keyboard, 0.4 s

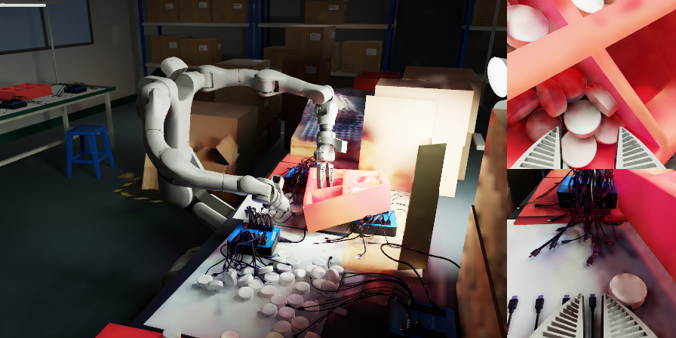R 129 816 1744, 29 58 77, 94 1 -35, 19. L 304 727 1765, -3 93 -37, -66 -29 -69, 62. Camera 845, 0 34 94, 100 0 0

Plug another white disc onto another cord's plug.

R> d2 f3 w4 L> a1 f11 w1
